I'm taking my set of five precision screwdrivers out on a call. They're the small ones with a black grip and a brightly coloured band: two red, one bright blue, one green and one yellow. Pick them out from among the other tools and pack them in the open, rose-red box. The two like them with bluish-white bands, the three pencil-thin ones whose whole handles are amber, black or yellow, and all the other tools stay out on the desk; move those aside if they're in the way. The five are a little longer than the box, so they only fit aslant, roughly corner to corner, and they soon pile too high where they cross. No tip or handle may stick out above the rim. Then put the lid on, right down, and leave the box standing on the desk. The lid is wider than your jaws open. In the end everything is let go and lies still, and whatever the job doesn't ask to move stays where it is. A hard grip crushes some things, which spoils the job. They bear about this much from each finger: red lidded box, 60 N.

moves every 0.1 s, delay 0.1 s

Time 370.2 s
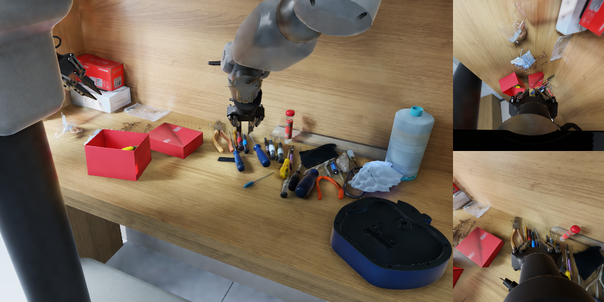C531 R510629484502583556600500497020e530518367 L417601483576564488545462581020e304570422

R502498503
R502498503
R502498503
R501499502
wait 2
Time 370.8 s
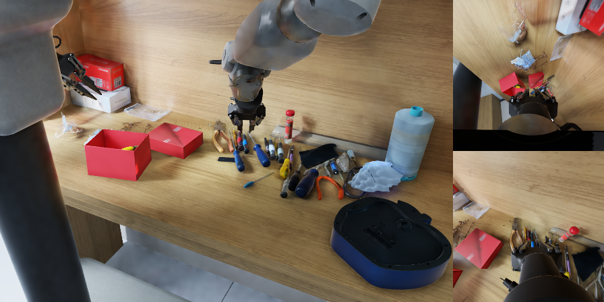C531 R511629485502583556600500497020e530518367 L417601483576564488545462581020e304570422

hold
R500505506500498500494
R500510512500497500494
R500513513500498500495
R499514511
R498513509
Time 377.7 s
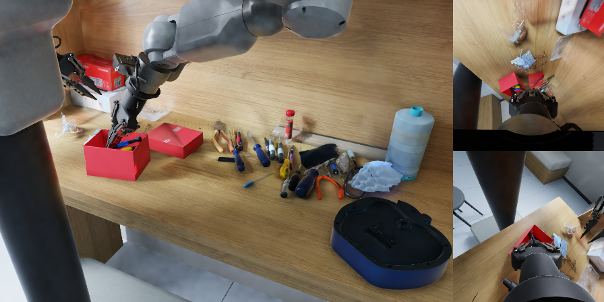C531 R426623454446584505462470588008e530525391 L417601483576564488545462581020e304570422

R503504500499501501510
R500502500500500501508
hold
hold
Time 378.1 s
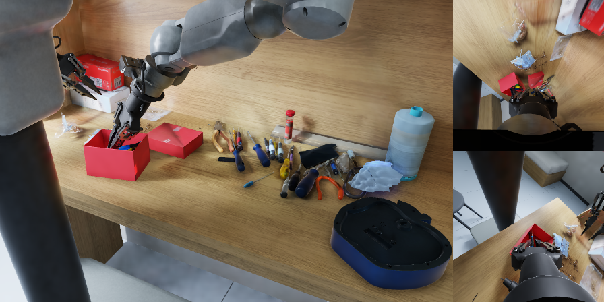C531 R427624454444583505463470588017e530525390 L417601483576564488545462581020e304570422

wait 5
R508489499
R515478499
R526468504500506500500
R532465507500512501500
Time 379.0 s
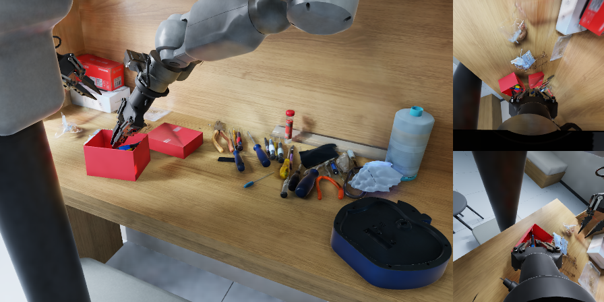C531 R430619453443582505465471589017e531522386 L417601483576564488545462581020e304570422

R538479510499520503500
R540494513498526504500
R542504512497528504500
R542505510497528505500
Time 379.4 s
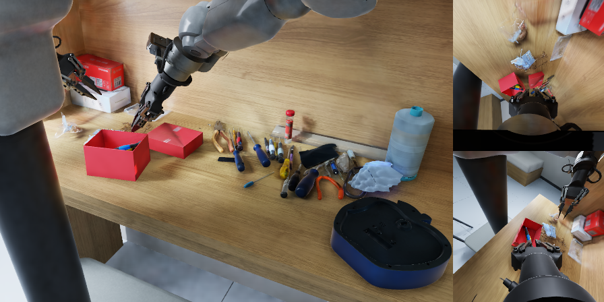C531 R444612459442579520494471596017e532514372 L417601483576564488545462581020e304570422

R541505510497527505500
R542506510496527504500
R541505510496527505500
R540504510497527505500
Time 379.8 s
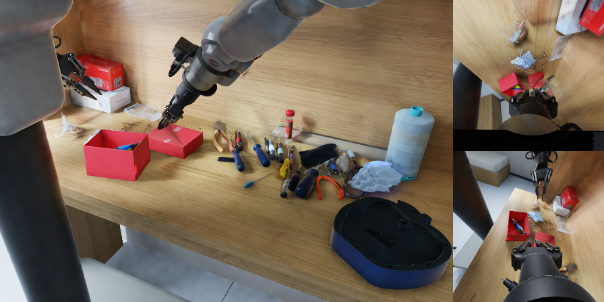C531 R459613464448576539533476591017e530509361 L417601483576564488545462581020e304570422

R540505510497528505500
R538504510497527505500
R538505509497527505500
R538504510497527505500
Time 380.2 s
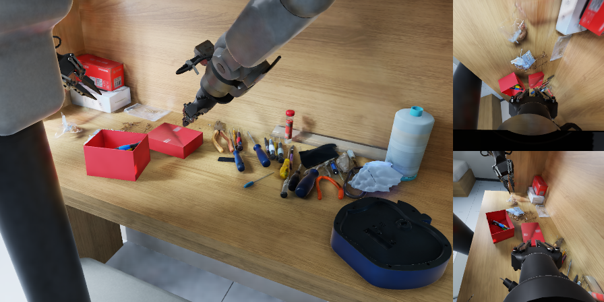C531 R475614469460574555568483571017e529505356 L417601483576564488545462581020e304570422

R538505510496526505500
R537504511497526505500
R537503512498526505500
R536504510497526505500
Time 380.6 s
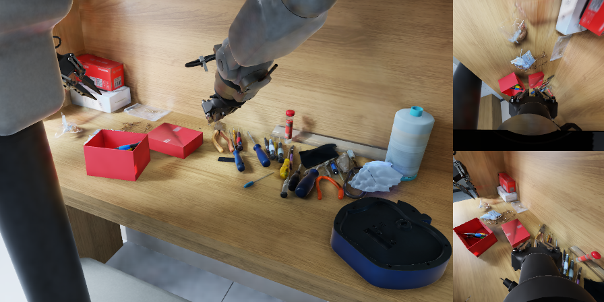C531 R490615474479574564591492540017e529505355 L417601483576564488545462581020e304570422

R535505513496526505500
R532506516496525505500
R523518525494518503500
R514529532491511501500
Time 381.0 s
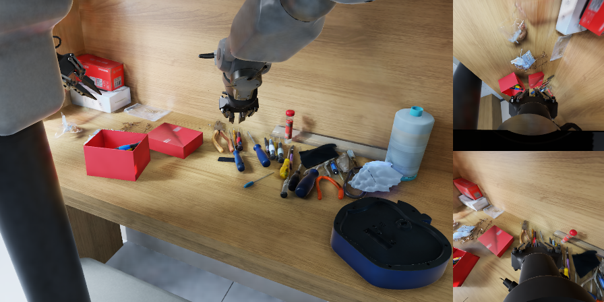C531 R505619479498577563600499504017e530508359 L417601483576564488545462581020e304570422

R503526532492505501500
R496519528494500501500
R497510516497499500500
R497501509
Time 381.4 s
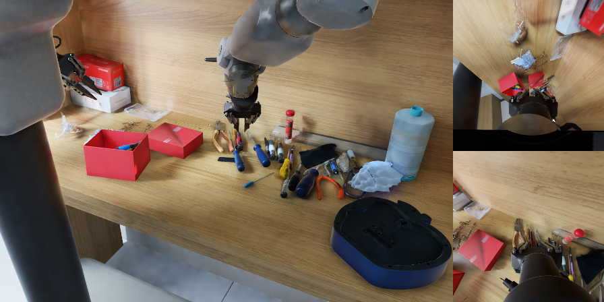C531 R508629488501584554600500497017e531517371 L417601483576564488545462581020e304570422

R498498503
R499498502
R499498502
R499499502
R499499501
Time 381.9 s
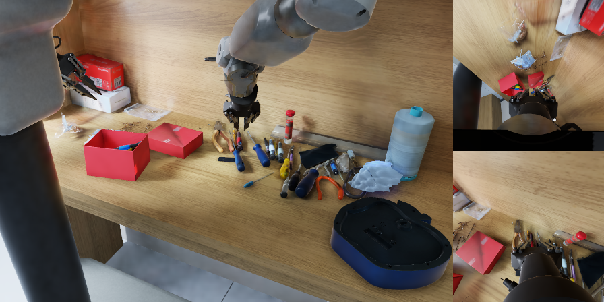C531 R508629489502584554600500497017e531518373 L417601483576564488545462581020e304570422

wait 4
R499506503
R498511507
R498514508
R498514506
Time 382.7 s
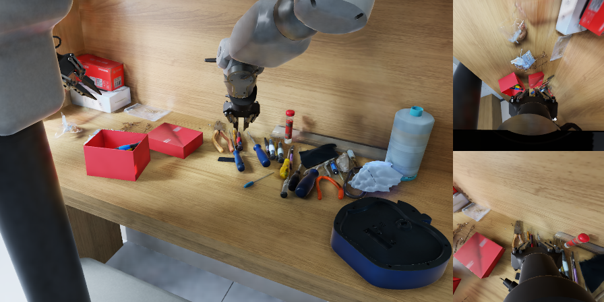C531 R508631491502584555600500497017e531519375 L417601483576564488545462581020e304570422

R499513505
R499512505
R499508502
R499505500
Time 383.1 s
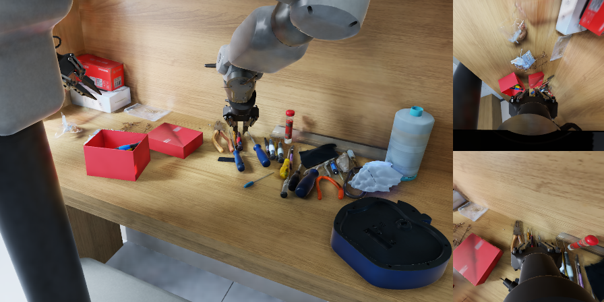C531 R508634494502584555600500497017e531522378 L417601483576564488545462581020e304570422

R500503498
R500503498
R500503498
R500502498
hold
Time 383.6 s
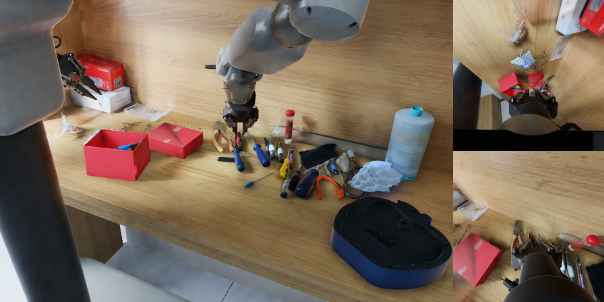C531 R508635494501584555600500498017e530522378 L417601483576564488545462581020e304570422

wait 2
R500500500500500500493
R500500500500500500493
R500500500500500500490
R500500500500500500492
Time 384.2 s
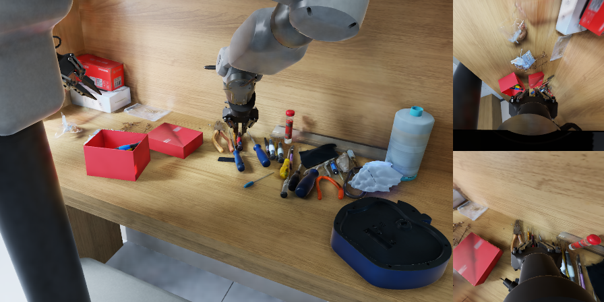C531 R507635494501584555600500498011e530522378 L417601483576564488545462581020e304570422

R500500500500500500493
R500500500500500500495
R500500500500500500495
R500485500
R499470500
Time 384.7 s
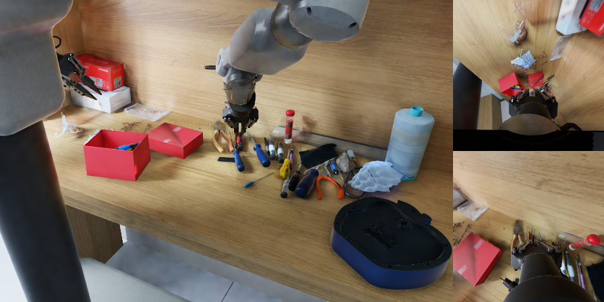C531 R507635493501584554600500498009e531522377 L417601483576564488545462581020e304570422

R490449498508499500492
R480437494515497500492
R468456482511486497492
R462477477506477493492
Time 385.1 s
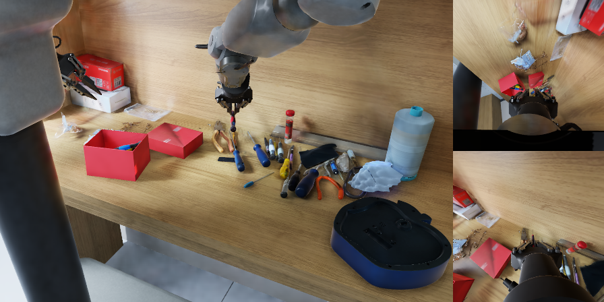C531 R501617492498577564600499504009e531515369 L417601483576564488545462581020e304570422

R461492477502473492492
R462497478501473492492
R464498481502473492492
R462498482502472492492
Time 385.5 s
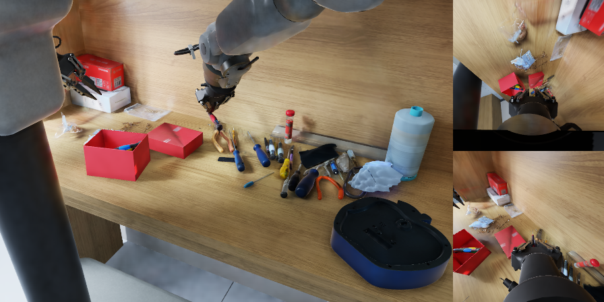C531 R485613483482575564590487541009e531510362 L417601483576564488545462581020e304570422

R463497482502472492492
R462496483502472492492
R463496483502473491492
R461496484502472492492
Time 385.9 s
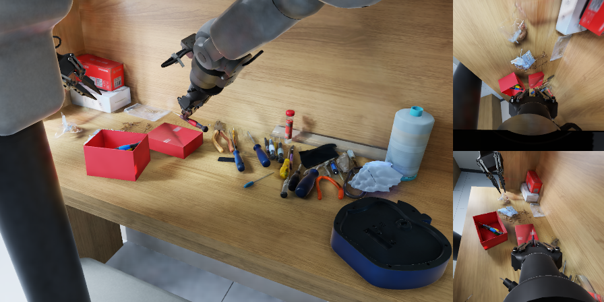C531 R470613475467577554564476573009e531509362 L417601483576564488545462581020e304570422

R459496485502472492492
R460496486502472492492
R458495485502471492492
R459495485503471492492
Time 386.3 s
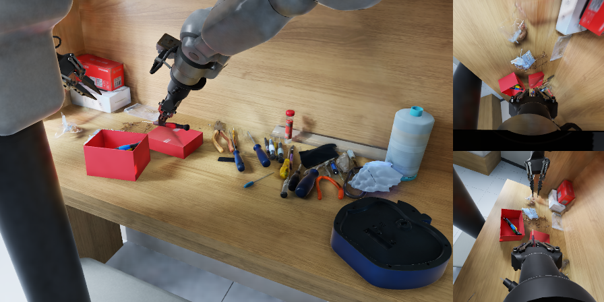C531 R455613468458581540527469591009e532511367 L417601483576564488545462581020e304570422

R458495485503471492492
R458496484502471492492
R458495485502472493492
R459495486502473493492
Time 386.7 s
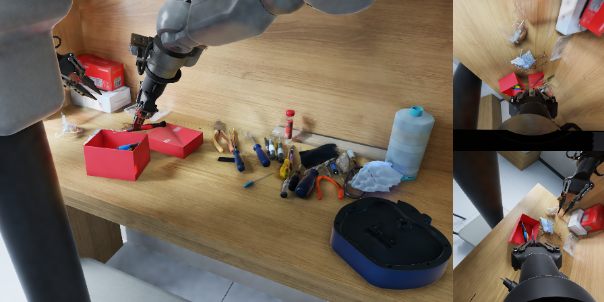C531 R440613460455586524485467593009e532514378 L417601483576564488545462581020e304570422

R468495490502479495492
R476495494502485497492
R488497497501492498492
R494498499501497500492
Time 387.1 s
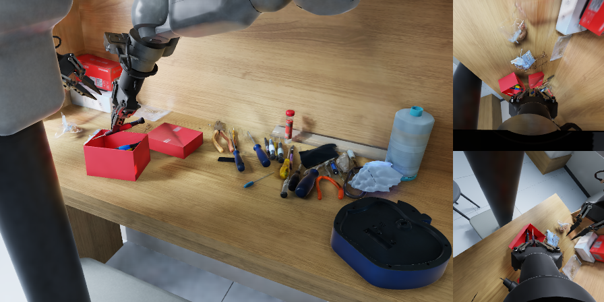C531 R430612456456589514460467586009e532517390 L417601483576564488545462581020e304570422

R498498501
hold
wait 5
R500510499
R499520497
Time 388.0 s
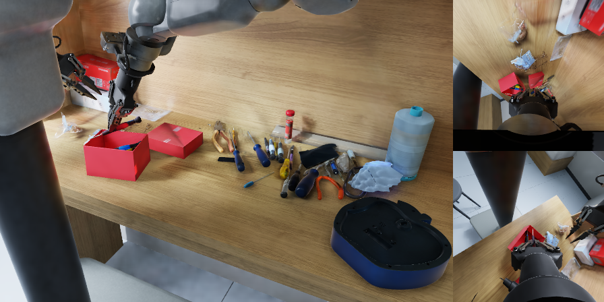C531 R429612456456589514459466584009e532517392 L417601483576564488545462581020e304570422

R498526493498501502492
R497524493496502505492
R500516496496502507492
R502509499496502508492
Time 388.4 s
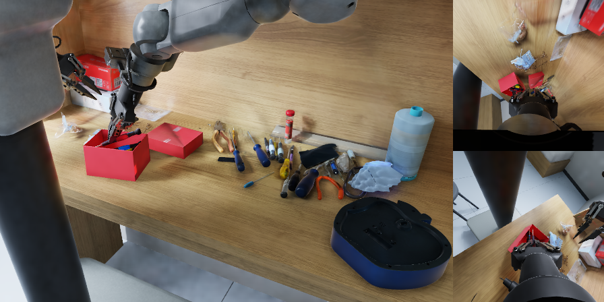C531 R427619455452587513461465585009e531520391 L417601483576564488545462581020e304570422

R503505501496502508492
R504504502497502507492
R504504502498502504514
R503505501499501502508
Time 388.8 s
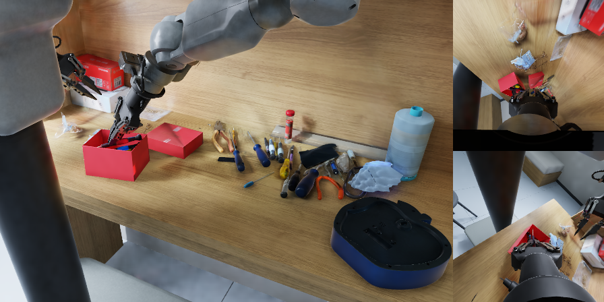C531 R428621455443581511467465588010e531520389 L417601483576564488545462581020e304570422

R501503500499500501506
R501502499
hold
hold
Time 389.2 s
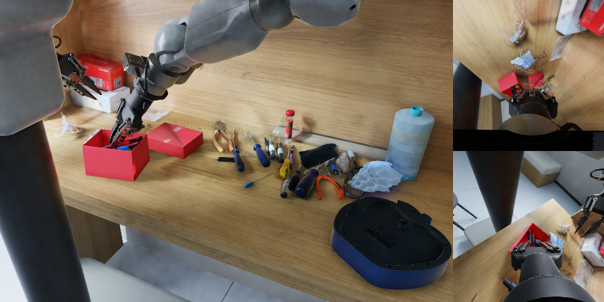C531 R428621455442581510467466588017e531520388 L417601483576564488545462581020e304570423

hold
R508491498 L506504502
R515480497 L511508505499500501500
R528470503499506501517 L515511506499500501506
R536467507497510502517 L516512506499500501506
R548483514494517504535 L521515507498500501510
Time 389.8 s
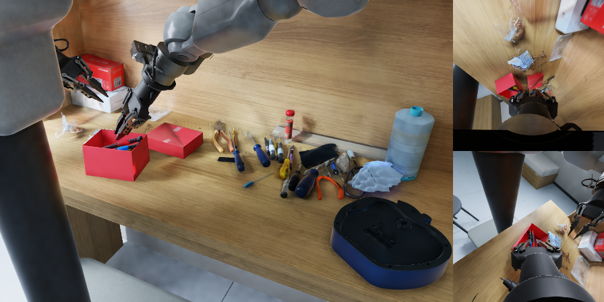C531 R434613454441580510472468590025e532515382 L421604485575565488545463581023e308572426

R553498520493522506526 L525518510498500501507
R558510521491525506518 L526519510498500501510
R556512519490525506506 L525519509498500501506e518508519
R555514519490525507500 L524518509498500501509e517507518
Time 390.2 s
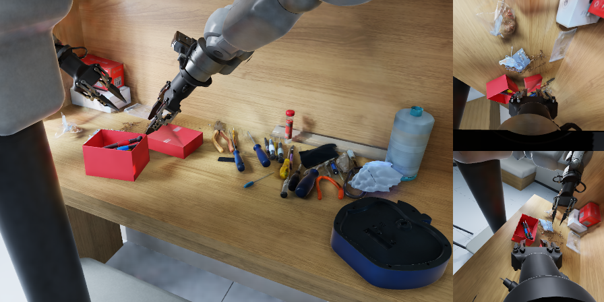C531 R453612461438576519502477597055e532510372 L431611488574565486545466582034e316577431

R555515519490525507500 L523518509498500501506
R553516517490524506500 L519515508498500501507
R550516515491522506500 L515513506
R537513511493516505500 L512510505499500501505
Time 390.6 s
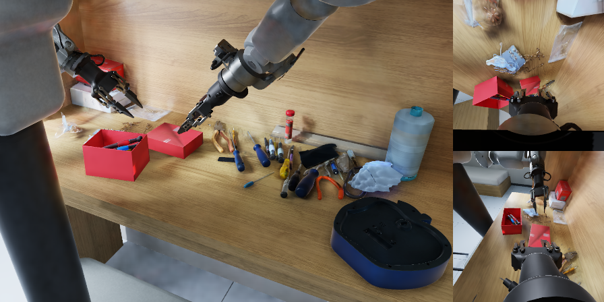C531 R473616469438572530537493593056e532510370 L439617491574566485546468583043e322579437

R527510507495511503500 L511509504
R511504504497505501500 L506505503
R504502500 L502502501
R500500500
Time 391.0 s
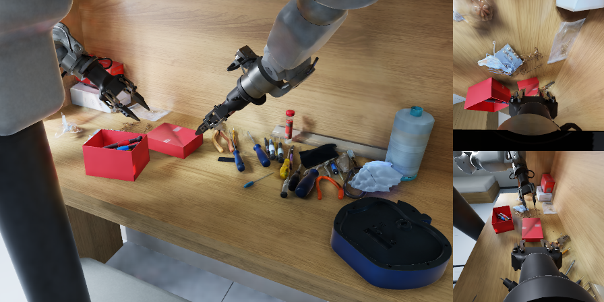C531 R482619471440572534549500587056e532511370 L443619493573566484546469583046e326580439

hold
hold
R498510501 L502511499
R496520503 L504521498
R492531502 L506530495
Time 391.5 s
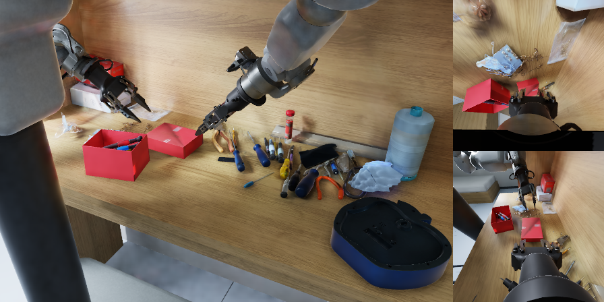C531 R482621472440572534549500587056e532512372 L443622493573566485546468583046e326580439

R490535502 L507533494
R487525503 L510523492
R485513505 L512511491
R487504506 L513502493
